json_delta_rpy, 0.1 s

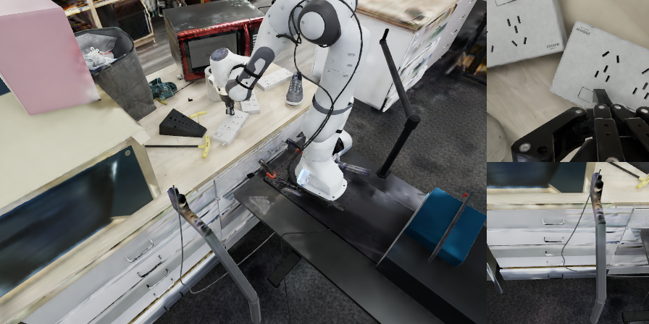R 44 -444 48, -23 -7 -97, 73 65 -22, 0. Camera 760 334 921, -47 -46 -76, -70 71 0

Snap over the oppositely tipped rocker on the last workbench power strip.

{"arm": {"position": {"x": 0.2, "y": -0.1, "z": -3.3}}}
